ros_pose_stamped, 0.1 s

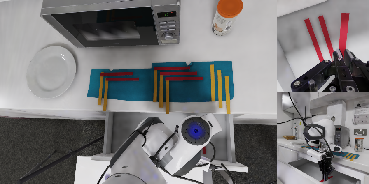R 292 -252 -113, -3 -4 -100, 27 96 -4, 11. Camera 293 -198 714, 20 21 -96, 5 -98 -20
pose: {position: {x: 0.2916, y: -0.2524, z: -0.1125}, orientation: {x: -0.137, y: -0.990, z: 0.020, w: 0.013}}
gripper: {position: 0.0114}

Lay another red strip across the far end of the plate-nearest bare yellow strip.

pose: {position: {x: 0.2844, y: -0.2442, z: -0.0094}, orientation: {x: -0.337, y: -0.941, z: 0.003, w: 0.006}}
gripper: {position: 0.0002}
